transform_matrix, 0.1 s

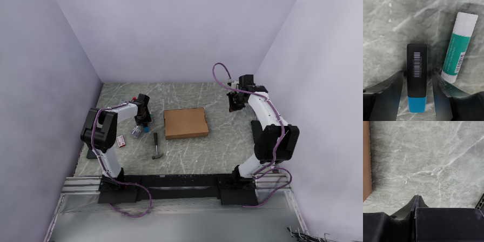R 371 -301 161, 45 11 -89, 22 -98 -1, 0. L 369 218 17, 37 12 -92, 33 -95 1, 41. Camera -124 5 855, 52 -3 -86, -2 -100 2
right matrix: 0.866 0.215 0.451 0.371 0.188 -0.977 0.106 -0.301 0.463 -0.007 -0.886 0.161; gripper: 0.000
left matrix: 0.870 0.325 0.370 0.369 0.302 -0.946 0.120 0.218 0.389 0.007 -0.921 0.017; gripper: 0.041

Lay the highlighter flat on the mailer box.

left matrix: 0.871 0.324 0.369 0.369 0.300 -0.946 0.121 0.218 0.389 0.006 -0.921 0.017; gripper: 0.036
